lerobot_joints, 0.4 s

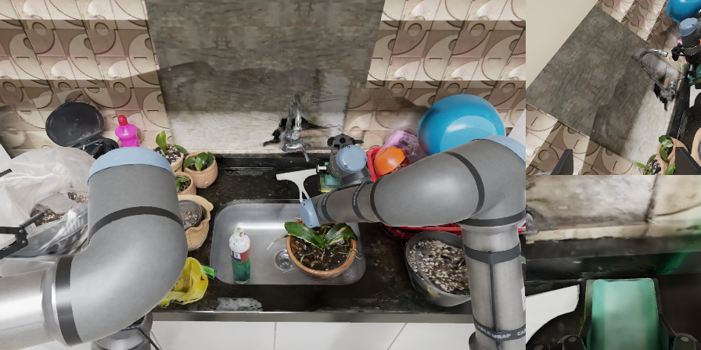R joints -66 -126 -106 -4 74 22, 743 -196 49, 61 -3 -79, -5 -100 0, 57. L joints 18 -73 -102 -177 52 230, 263 460 482, 82 -55 -11, -39 -42 -82, 87. Camera -155 46 957, 70 0 -72, 1 -100 0
{"right_j1.pos": -65.6, "right_j2.pos": -126.2, "right_j3.pos": -105.6, "right_j4.pos": -3.9, "right_j5.pos": 74.1, "right_j6.pos": 21.9, "right_grip.pos": 65, "left_j1.pos": 18.0, "left_j2.pos": -72.6, "left_j3.pos": -102.2, "left_j4.pos": -177.2, "left_j5.pos": 51.9, "left_j6.pos": 230.0, "left_grip.pos": 99}

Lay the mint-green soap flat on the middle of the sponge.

{"right_j1.pos": -65.7, "right_j2.pos": -126.5, "right_j3.pos": -105.2, "right_j4.pos": -4.5, "right_j5.pos": 74.3, "right_j6.pos": 21.9, "right_grip.pos": 82, "left_j1.pos": 18.0, "left_j2.pos": -72.6, "left_j3.pos": -102.2, "left_j4.pos": -177.2, "left_j5.pos": 51.9, "left_j6.pos": 230.0, "left_grip.pos": 100}
